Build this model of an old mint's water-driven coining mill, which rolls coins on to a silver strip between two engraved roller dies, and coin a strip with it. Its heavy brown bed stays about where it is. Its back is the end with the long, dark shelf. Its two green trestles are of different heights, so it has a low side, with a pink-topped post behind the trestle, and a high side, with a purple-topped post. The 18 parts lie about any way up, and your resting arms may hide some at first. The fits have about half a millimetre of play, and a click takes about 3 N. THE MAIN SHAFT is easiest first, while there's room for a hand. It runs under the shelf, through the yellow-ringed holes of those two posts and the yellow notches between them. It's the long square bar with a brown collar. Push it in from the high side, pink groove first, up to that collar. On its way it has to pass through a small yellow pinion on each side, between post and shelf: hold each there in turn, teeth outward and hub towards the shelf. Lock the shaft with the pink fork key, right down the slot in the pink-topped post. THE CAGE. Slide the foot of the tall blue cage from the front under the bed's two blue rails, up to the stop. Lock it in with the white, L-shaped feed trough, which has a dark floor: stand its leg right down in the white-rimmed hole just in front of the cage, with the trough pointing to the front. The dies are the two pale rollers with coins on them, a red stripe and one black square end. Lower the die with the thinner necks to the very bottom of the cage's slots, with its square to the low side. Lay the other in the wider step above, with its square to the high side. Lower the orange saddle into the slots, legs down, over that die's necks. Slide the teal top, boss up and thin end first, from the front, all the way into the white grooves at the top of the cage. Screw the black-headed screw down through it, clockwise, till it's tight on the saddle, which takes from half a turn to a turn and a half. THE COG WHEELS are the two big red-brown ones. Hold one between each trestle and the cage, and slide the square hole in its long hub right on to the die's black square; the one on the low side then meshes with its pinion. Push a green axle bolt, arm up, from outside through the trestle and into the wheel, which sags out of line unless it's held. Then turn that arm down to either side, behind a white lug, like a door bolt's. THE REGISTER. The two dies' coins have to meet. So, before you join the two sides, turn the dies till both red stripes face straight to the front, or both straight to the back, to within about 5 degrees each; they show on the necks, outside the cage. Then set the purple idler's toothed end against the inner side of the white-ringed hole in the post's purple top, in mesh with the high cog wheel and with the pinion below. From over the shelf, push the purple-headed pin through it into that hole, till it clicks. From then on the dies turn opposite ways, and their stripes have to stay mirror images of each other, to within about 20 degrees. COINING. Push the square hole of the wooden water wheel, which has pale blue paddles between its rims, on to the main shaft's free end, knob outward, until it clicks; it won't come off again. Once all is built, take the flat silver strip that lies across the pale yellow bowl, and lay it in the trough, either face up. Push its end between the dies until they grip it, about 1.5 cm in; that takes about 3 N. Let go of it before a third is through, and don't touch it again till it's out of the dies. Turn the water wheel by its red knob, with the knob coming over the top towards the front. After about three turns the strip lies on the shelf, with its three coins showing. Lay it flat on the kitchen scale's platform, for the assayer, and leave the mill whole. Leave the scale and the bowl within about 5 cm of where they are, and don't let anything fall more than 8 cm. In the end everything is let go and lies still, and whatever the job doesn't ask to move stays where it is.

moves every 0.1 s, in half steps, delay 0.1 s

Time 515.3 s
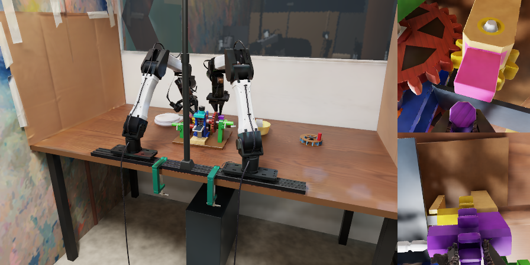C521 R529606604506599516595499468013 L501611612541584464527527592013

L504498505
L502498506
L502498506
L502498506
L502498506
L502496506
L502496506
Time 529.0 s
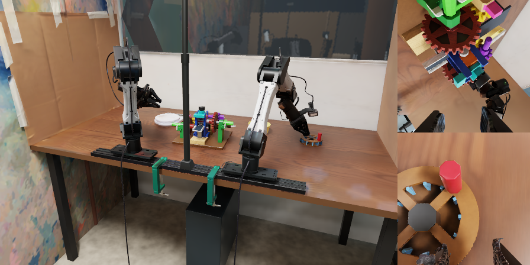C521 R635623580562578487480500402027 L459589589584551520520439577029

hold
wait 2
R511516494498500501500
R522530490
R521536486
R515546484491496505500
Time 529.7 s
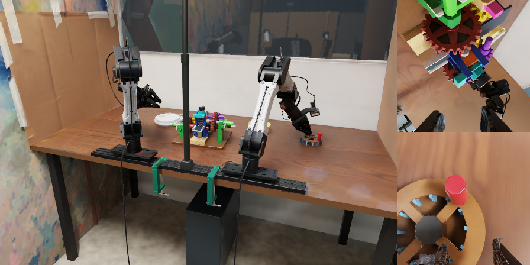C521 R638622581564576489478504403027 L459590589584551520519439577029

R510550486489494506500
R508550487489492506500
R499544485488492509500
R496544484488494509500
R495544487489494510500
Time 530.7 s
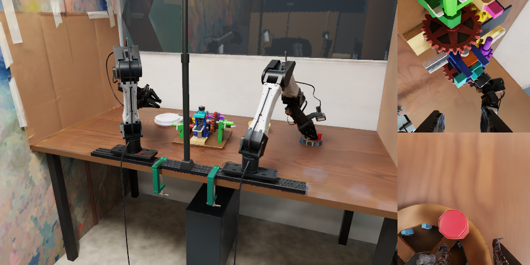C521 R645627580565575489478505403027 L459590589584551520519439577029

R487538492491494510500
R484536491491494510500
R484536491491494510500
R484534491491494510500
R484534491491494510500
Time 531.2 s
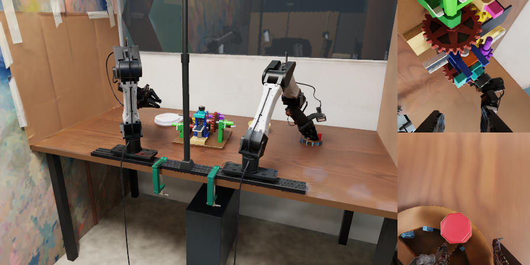C521 R646628580566575489478505403027 L459590589584551520519439577029

R487530492493494509500
R490520495496496508500
R493508498
hold
hold
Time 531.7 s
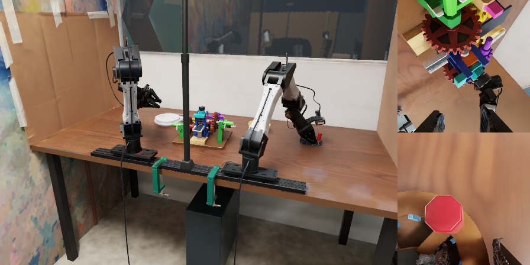C521 R644632579563577488480501402027 L459590589584551520519439577029

hold
hold
R499500498500500500490
R500500500500500500490
R500498500500500500494
hold
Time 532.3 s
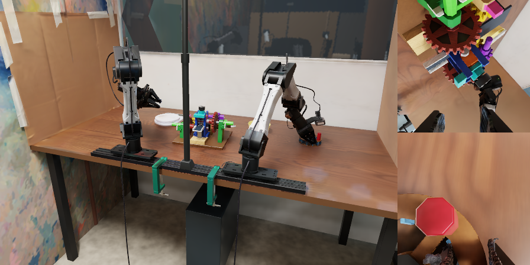C521 R644633579562577488481500402021 L459590589584551520519439577029

hold
hold
R501498502500500500479
hold
hold
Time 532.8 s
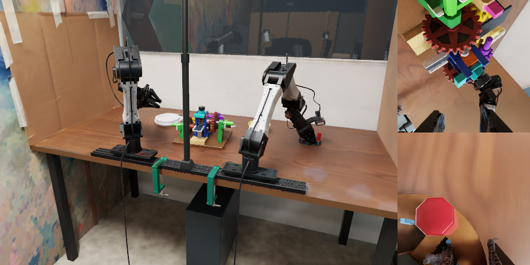C521 R644633579562577488481500402020 L459590589584551520519439577029

R501498502
R501496502
hold
R501498502
R501498504
R501498502
R501496502
R501498502
R501496504
R501498502
R503496503
R503498501
R503498503
R501498504
R501498502
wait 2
R503474501
R501450502
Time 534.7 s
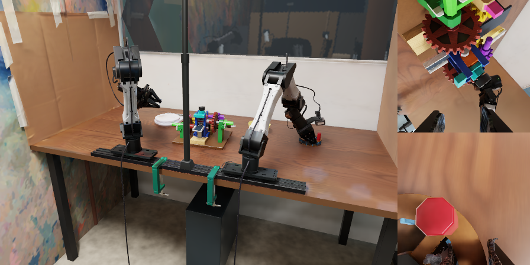C521 R644633578562578487481499402020 L459590589584551520519439577029

R491418503506498504490
R484390510513496508490
R454386519528492524490
R428394530541488538490
R390428531550488563490
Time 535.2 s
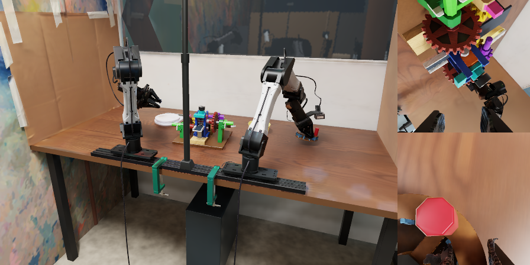C521 R637623576551585487484495401020 L459590589584551520519439577029

R362458531555488580490
R345480530557492592490
R331488527558494600490
R321490522557498605490
R316484522558500607490
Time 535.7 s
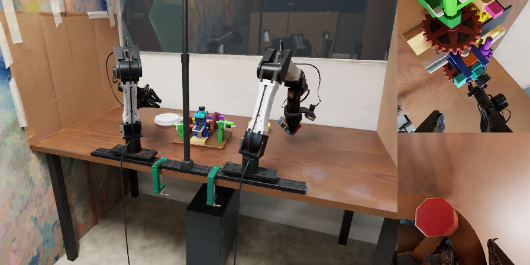C521 R611618578501599515487515402020 L459590589584551520519439577029

R311478524558500607490
R310472528558500607490
R322480532550494590490
R334486530539488577490
R361492527526484554490
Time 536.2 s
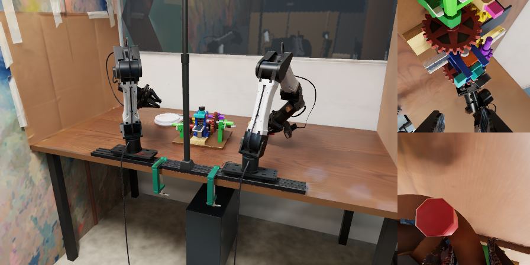C521 R580622581448575540474530408020 L459590589584551520519439577029

R387502517514484539490
R419514510506490528490
R434520505501496521490
R444518503500500517490
R448518504497502516490
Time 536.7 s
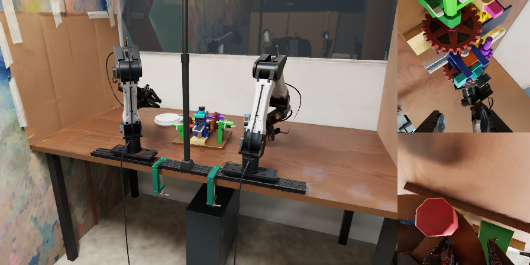C521 R564624586434563541478536410020 L459590589584551520519439577029

R459510498497502514490
R468506493495502515490
R475502490497502514490
R478500493498500511490
R478500491500498511490
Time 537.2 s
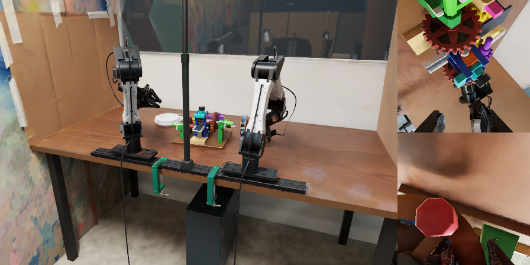C521 R561625587434562542476535410020 L459590589584551520519439577029

R478500491500498511490
R481500494500498511490
R489498498500500506490
R496498499
hold
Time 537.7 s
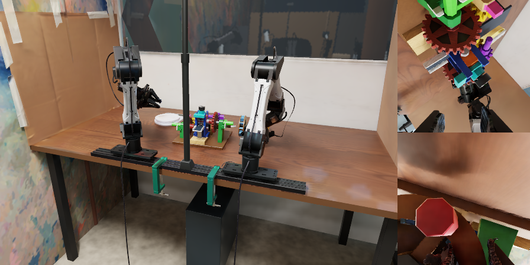C521 R558625586431559542474534409020 L459590589584551520519439577029

hold
hold
R493504498
R485508499498498501490
R481506500
R484504504501500502490
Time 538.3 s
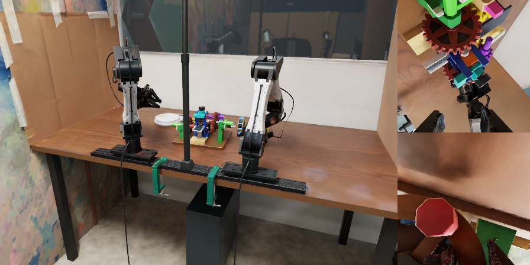C521 R556626586430559541475533409020 L459590589584551520519439577029

R489504504
R490500502
R491498503
R491498503
R491498505
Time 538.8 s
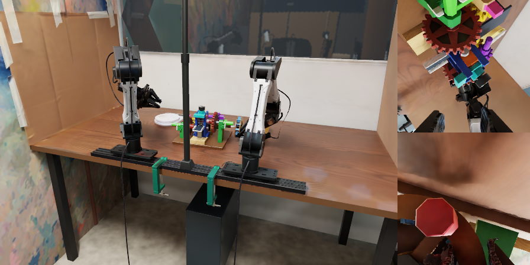C521 R553627587430558541475533409020 L459590589584551520519439577029

R491496503
R494496506
R494496506
R493496505
R497496503
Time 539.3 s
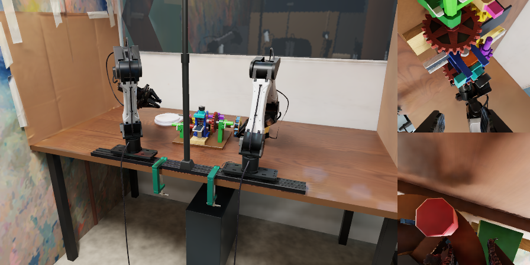C521 R552627588430558541474533409020 L459590589584551520519439577029

R498496501
R498498501
hold
hold
hold
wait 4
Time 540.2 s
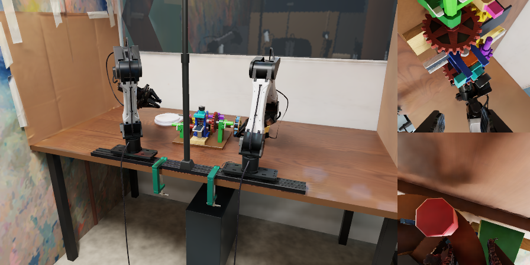C521 R552627588430558541473533409020 L459590589584551520519439577029

hold
hold
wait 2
R494498500
R487496500
R485498501
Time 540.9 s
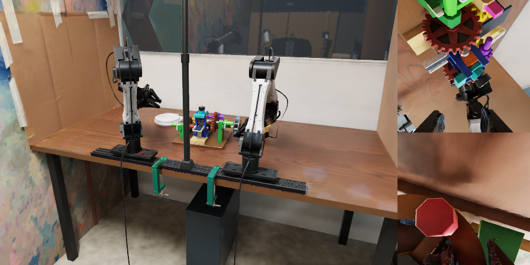C521 R551627588430559541475534409020 L459590589584551520519439577029

R492500501
R500500500
R503500501498504501490
R504500501
R508500499
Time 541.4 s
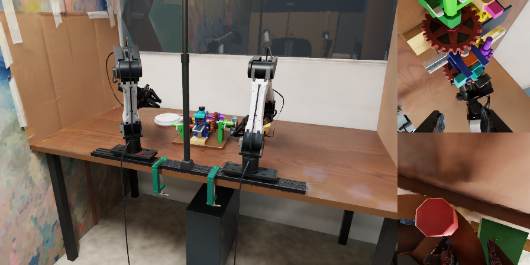C521 R548627589430559540476534409020 L459590589584551520519439577029

R508500499
R508500499
R508500499
R508500499
R508500499
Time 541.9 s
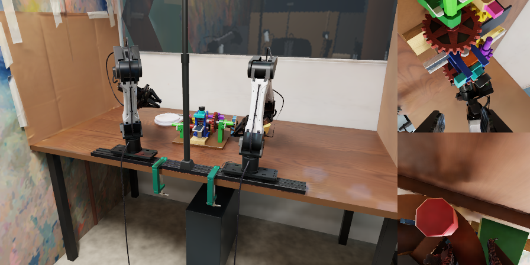C521 R548627589430559541475533409020 L459590589584551520519439577029

R508500499
R508500499
R508500499
R504500499
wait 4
R495500498
R487500498501498504490
R482498498
R478496497500496506490
R478494499500496506490
R474492499501494508490
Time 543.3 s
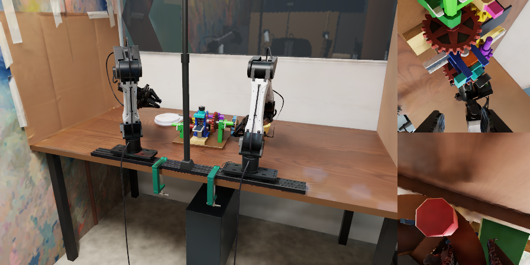C521 R548627589431558542474534410020 L459590589584551520519439577029

R472490499503492508490
R468490501503490508490
R468490501503490508490
R469488503505492507490
R469488503505492507490
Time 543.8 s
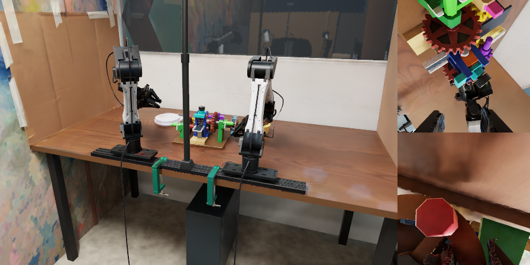C521 R548627589431558542473534410020 L459590589584551520519439577029

R471488502503492508490
R475490501503492508490
R479490501502492506490
R480490503504492505490
R480490503504492505490
R480490503504492505490
R480490503504492505490
R480490503504492505490
R480490503504492505490
R480490503504492505490
R482490502504492505490
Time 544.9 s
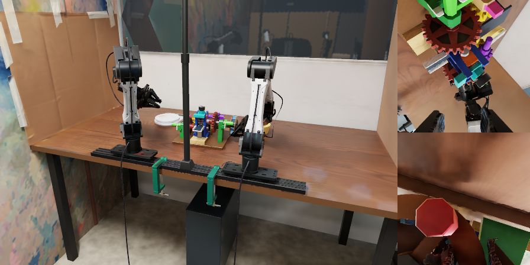C521 R547627589430558542473534410020 L459590589584551520519439577029

R485490501505494507490
R488490502505494507490
R488490502505494507490
R488490502505496507490
R488490502505496507490
R487492500502496506490
R487492500502496506490
R487492500502496506490
R487492500502496506490
R487492500502496506490
R488492502504496505490
R496496501503498503490
R502498499501500502490
R506500500500502500490
R511502500
R518504502499504498490
R522504503501506496490
R522506503501504496490
R523508500499504496490
R523506500499504496490
R523506500499506496490
R522506501499506496490
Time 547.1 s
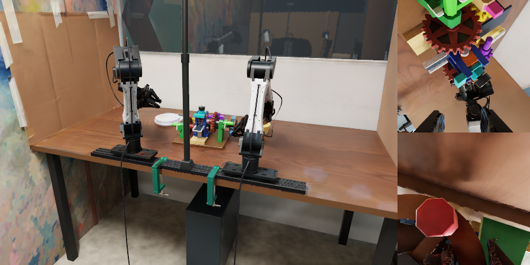C521 R547626589431559541475534409020 L459590589584551520519439577029

R523508500499506496490
R522508501499506496490
R523508500499506496490
R522508501499506496490
R521508499499506496490
R517506500
R515506499
R513506500
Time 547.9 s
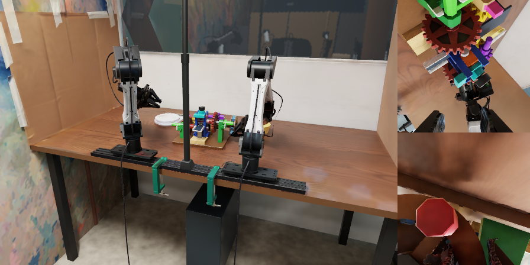C521 R548626589431559542475535410020 L459590589584551520519439577029

R511506500
R511506500
R510506498
R510506498
R510506498
R510506498
R510506498
R510506498
R510506498
R510506498
R494500500499500503490
R479494501500496506490
R483494500500498506490
R487494500500498506490
R492498501499500504490
R496500501499502503490
R496500501497502503514
R496500501499502503507
R496502501498502501505
R494506502
R494508502
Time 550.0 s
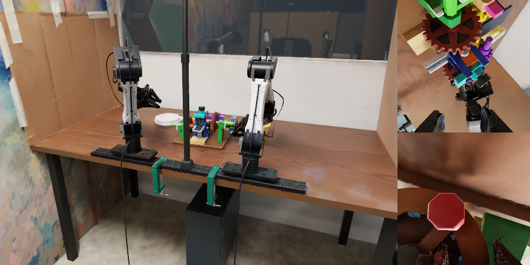C521 R548625589429556542474535410027 L459590589584551520519439577029

R494508502496502495500
R498508501496502495500
R511498490496502495500
R524486483
R552460473501504491500
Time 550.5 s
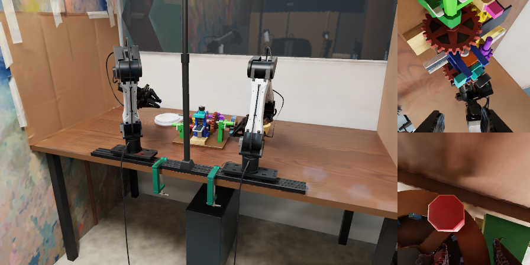C521 R548626588429557542473532409027 L459590589584551520519439577029

R578434474512508485500
R586428490526498465500
R582430515538482446500
R569442537544460427500
R561456544543446414500
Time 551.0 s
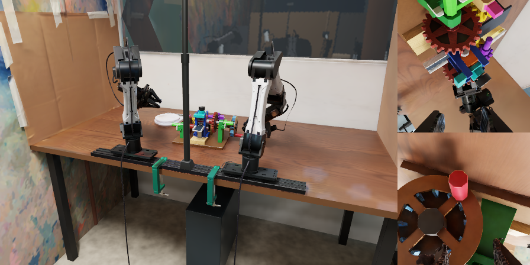C521 R560616584437563544476538411027 L459590589584551520519439577029

R558466549541436407509
R554470549537428404509
R552474549534424405511
R554480549527422405507
R556488548519420406509
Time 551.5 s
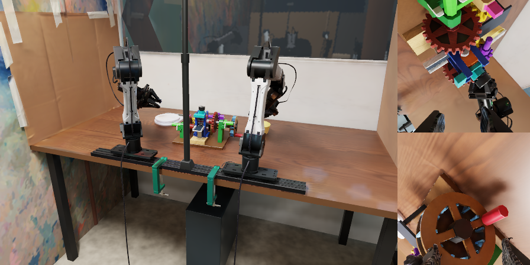C521 R570607594459581542534557425040 L459590589584551520519439577029

R556488548515418405506
R558488549511416407500
R558488549507416408500
R556506550504424416500
R550524550498432424500
